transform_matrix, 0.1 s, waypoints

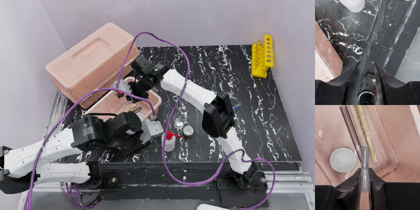R 309 147 151, -10 67 -74, 91 36 21, 10. L 76 101 209, 19 -53 -83, -94 -35 1, 26. Camera -176 11 941, 50 3 -86, 1 -100 -3
right matrix: -0.404 0.910 -0.097 0.309 0.654 0.361 0.665 0.147 0.640 0.205 -0.740 0.151; gripper: 0.010
left matrix: 0.297 -0.936 0.191 0.076 -0.774 -0.353 -0.525 0.101 0.559 0.008 -0.829 0.209; gripper: 0.026

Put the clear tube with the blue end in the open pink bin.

right matrix: -0.480 0.844 -0.239 0.291 0.601 0.514 0.612 0.178 0.639 0.150 -0.754 0.078; gripper: 0.000
left matrix: 0.296 -0.937 0.183 0.076 -0.777 -0.348 -0.525 0.101 0.556 0.013 -0.831 0.208; gripper: 0.027
